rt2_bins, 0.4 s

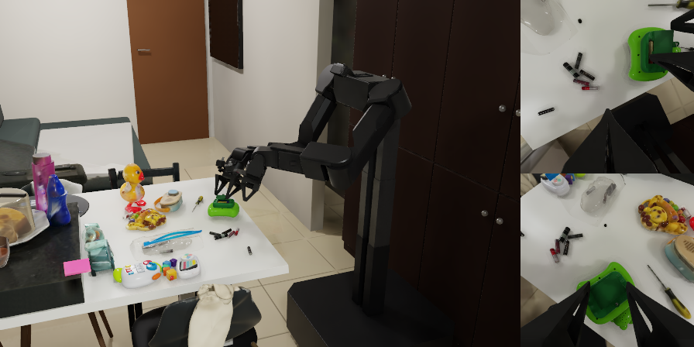R 562 -31 89, 59 34 -74, 51 -86 1, 55. L 512 104 118, 27 -15 -95, -48 -88 0, 0. Camera 1034 1684 820, -32 -88 -34, -94 34 0

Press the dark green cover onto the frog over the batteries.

0 128 126 128 128 128 128 125 128 128 128 128 128 128 255
